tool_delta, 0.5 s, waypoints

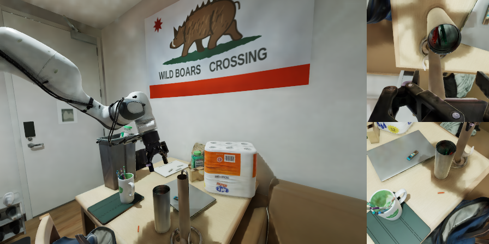R -111 275 624, 28 95 -14, 53 -3 85, 89. Camera 575, 0 11 99, 100 2 0

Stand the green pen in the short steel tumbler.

R507501499504504498500
